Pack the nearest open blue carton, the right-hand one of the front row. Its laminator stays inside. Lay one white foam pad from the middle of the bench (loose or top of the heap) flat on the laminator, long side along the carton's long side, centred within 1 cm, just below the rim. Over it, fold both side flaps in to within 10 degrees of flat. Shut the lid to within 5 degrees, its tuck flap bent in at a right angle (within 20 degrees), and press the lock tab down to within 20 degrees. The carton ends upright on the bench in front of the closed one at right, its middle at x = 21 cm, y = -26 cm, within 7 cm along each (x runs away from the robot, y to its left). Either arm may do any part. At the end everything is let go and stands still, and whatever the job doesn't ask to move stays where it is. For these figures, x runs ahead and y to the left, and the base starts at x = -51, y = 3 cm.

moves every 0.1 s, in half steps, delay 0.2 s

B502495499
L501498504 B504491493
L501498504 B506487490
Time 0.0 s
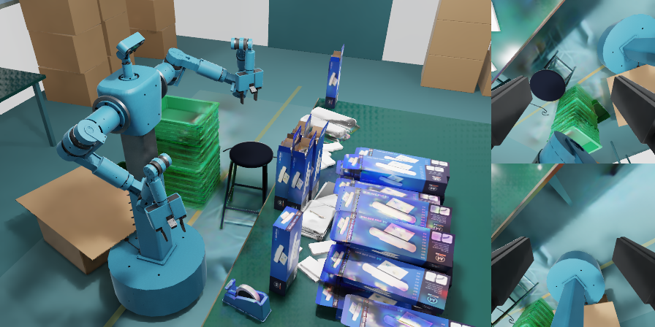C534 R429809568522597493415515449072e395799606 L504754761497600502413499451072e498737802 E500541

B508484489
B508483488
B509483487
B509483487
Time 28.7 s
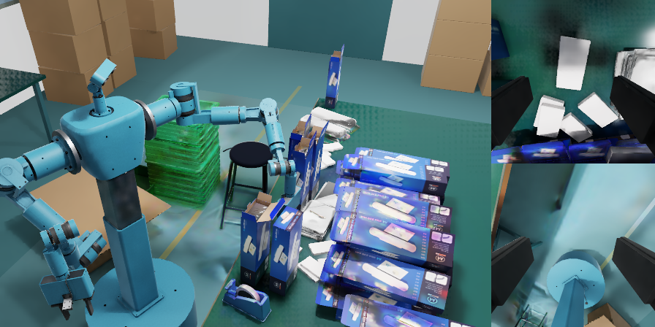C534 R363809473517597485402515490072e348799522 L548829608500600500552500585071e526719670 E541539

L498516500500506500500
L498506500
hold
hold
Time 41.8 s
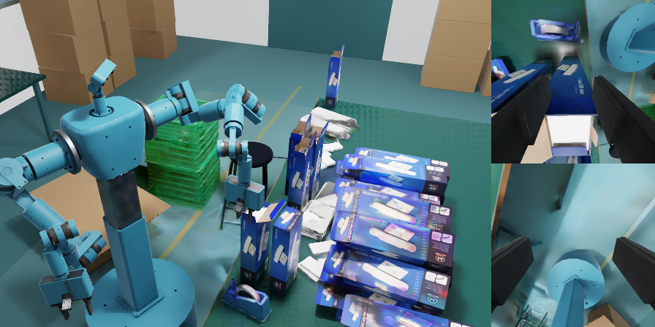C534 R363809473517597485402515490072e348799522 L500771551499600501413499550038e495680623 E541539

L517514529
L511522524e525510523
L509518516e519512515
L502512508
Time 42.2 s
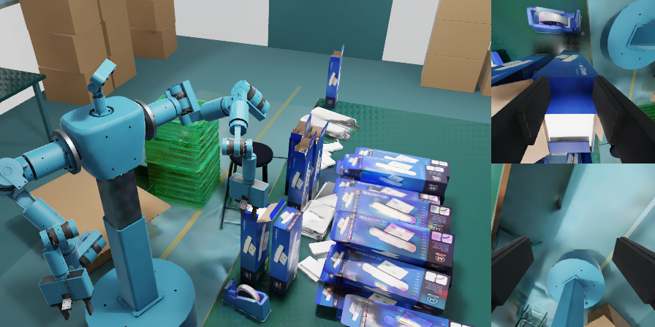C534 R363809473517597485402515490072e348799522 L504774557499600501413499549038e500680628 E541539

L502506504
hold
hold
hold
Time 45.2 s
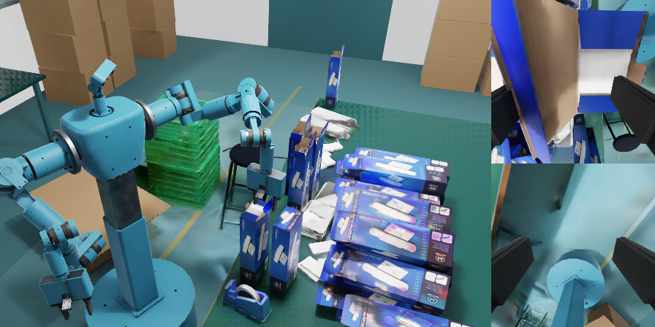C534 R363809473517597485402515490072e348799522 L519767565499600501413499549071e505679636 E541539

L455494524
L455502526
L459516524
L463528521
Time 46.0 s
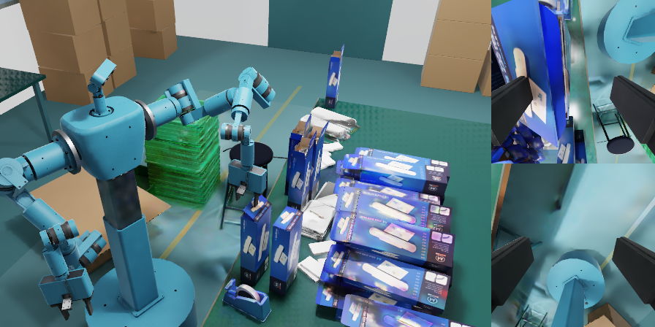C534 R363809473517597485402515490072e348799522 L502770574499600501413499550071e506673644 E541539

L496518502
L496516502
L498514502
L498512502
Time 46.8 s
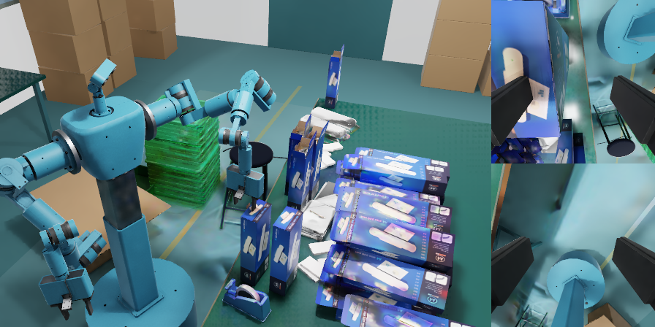C534 R363809473517597485402515490072e348799522 L500776575499600501413499550071e508676644 E541539

L500492500
L498482502
L492474504
L486470507
L473480515
L459492522
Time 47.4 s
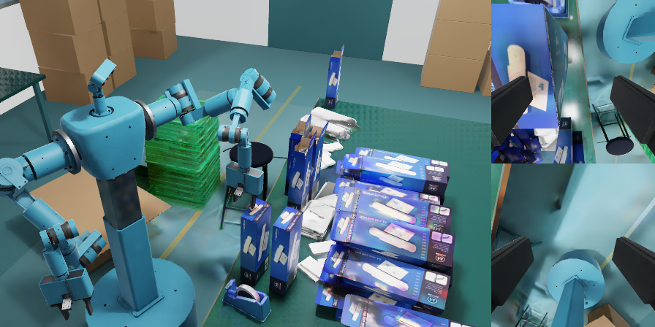C534 R363809473517597485402515490072e348799522 L499772576499600501413499549071e507674645 E541539

L465502519
L475510515
L488520506
L498526500
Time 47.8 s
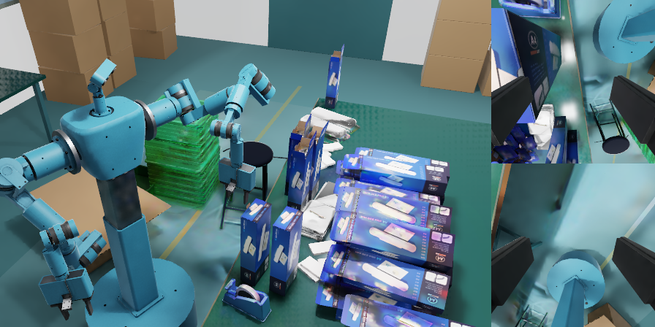C534 R363809473517597485402515490072e348799522 L492771580499600501413499549071e506671648 E541539

L506516498
L510506496
L512500494
L514498493
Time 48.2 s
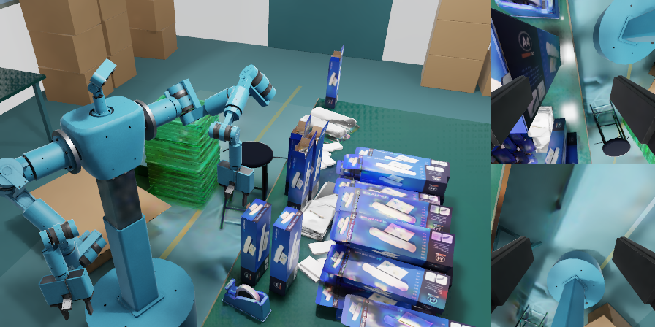C534 R363809473517597485402515490072e348799522 L491774580499600500413499549071e507672647 E541539

L516500491
L516502491
L514504493
L512506494
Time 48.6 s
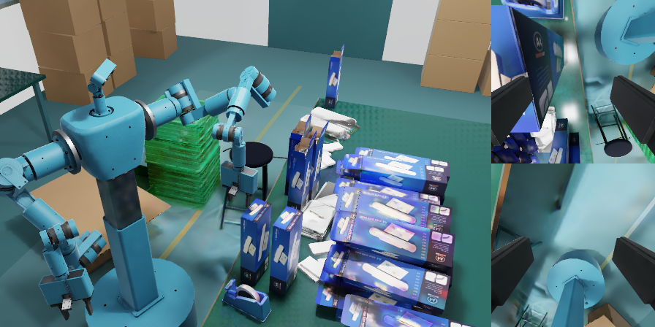C534 R363809473517597485402515490072e348799522 L495774578499600500413499549071e507673647 E541539

L508508494
L508508496
L504506498
L502506500
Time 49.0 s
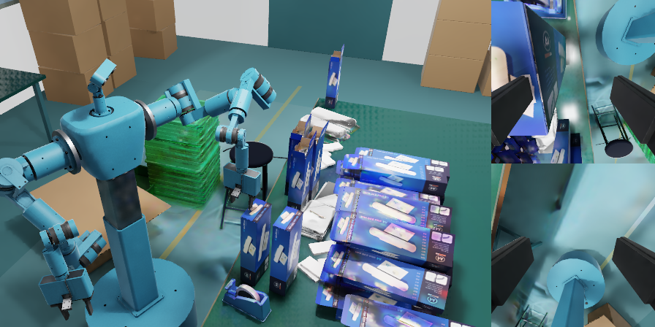C534 R363809473517597485402515490072e348799522 L497775576499600500413499549071e508674646 E541539

L502504500
hold
hold
hold
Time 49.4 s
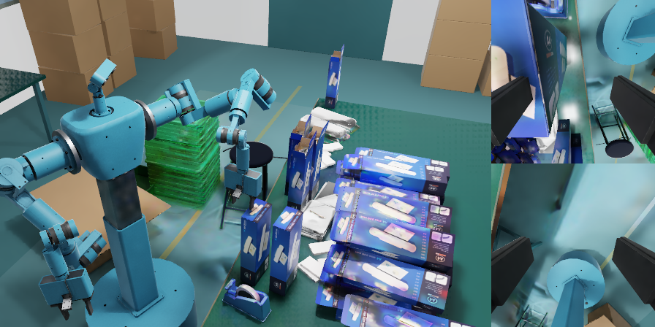C534 R363809473517597485402515490072e348799522 L498776576499600500413499549071e508675646 E541539

L498488500
L500474500
L502442502
L504416504
L506408504
L506408506
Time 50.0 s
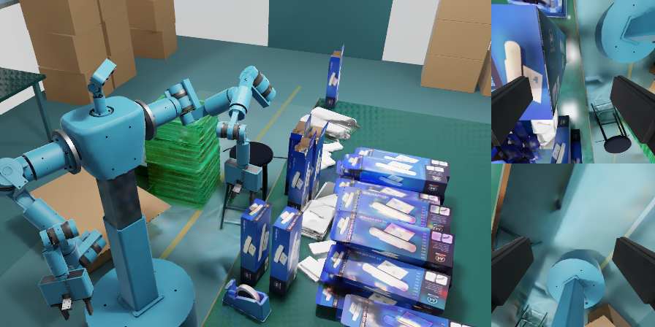C534 R363809473517597485402515490072e348799522 L498768577499600501413498549071e507672647 E541539

L506434504
L504462502
L502482502
L500496500
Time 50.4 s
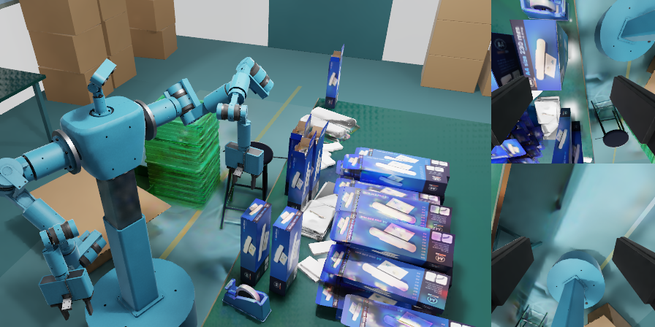C534 R363809473517597485402515490072e348799522 L499752578500600501413499549071e504665651 E541539

hold
hold
hold
hold
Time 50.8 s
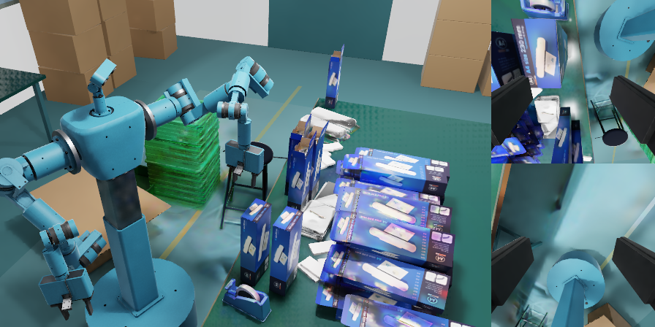C534 R363809473517597485402515490072e348799522 L500750578499600501413499549071e503664651 E541539

hold
hold
hold
hold
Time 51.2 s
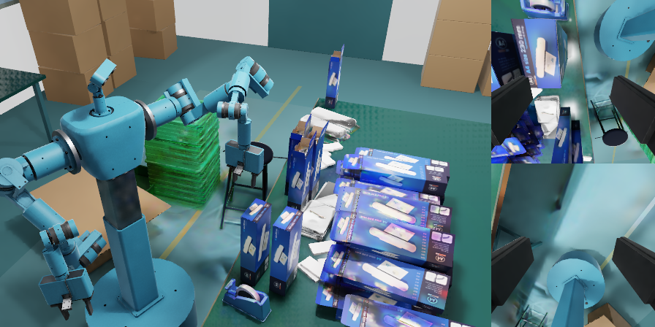C534 R363809473517597485402515490072e348799522 L499750578499600501413499549071e503664651 E541539

hold
hold
hold
hold
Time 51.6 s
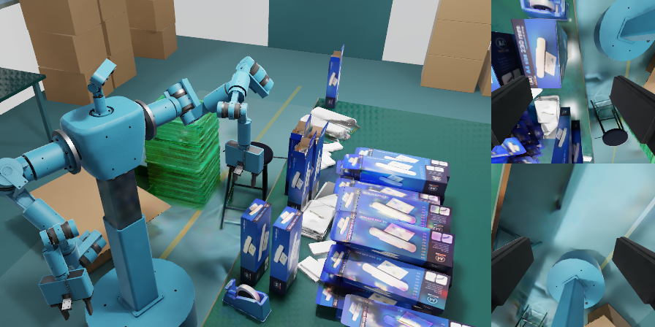C534 R363809473517597485402515490072e348799522 L499750578499600501413499549071e503664651 E541539

done
